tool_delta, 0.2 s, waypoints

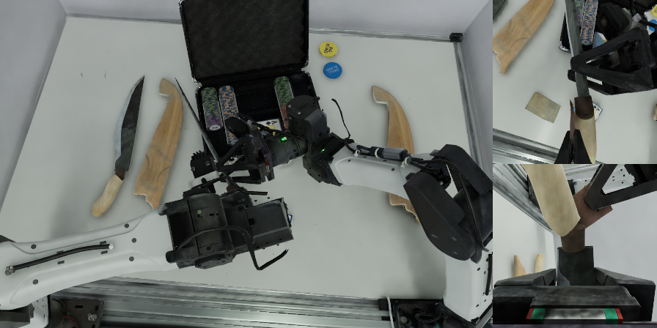R -39 680 266, -92 8 -38, -14 -98 12, 41. L -30 647 187, 3 86 51, 92 -23 33, 4. Camera 851, 0 92 38, 100 0 0

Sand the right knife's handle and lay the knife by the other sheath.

R501499500500500500486 L447515489494463497496
